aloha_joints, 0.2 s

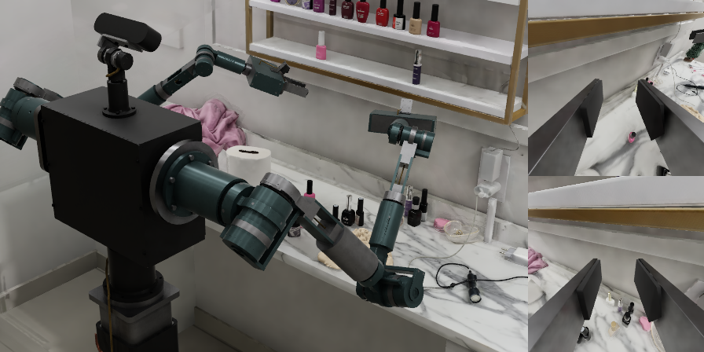R joints -52 71 83 -102 41 60 -8, 754 -234 323, 87 43 -24, 45 -90 -1, 33. L joints -138 -85 131 -98 -26 62 -14, 737 96 326, 70 -60 -39, -65 -76 0, 34. Torso joints 56. Base. Head 0 37. Camera -889 -1241 1061, 67 61 -43, 67 -74 0
[-2.406, -1.479, 2.284, -1.708, -0.456, 1.086, -0.242, 0.42, -0.915, 1.231, 1.442, -1.786, 0.722, 1.051, -0.140, 0.42, 0.056, 0.000, 0.000, 0.000, 0.000, 0.650]

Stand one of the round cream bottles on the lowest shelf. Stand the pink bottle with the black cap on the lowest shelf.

[-2.397, -1.466, 2.277, -1.705, -0.506, 1.067, -0.200, 0.43, -0.933, 1.214, 1.444, -1.773, 0.773, 1.024, -0.178, 0.42, 0.056, 0.000, 0.000, 0.000, 0.000, 0.648]
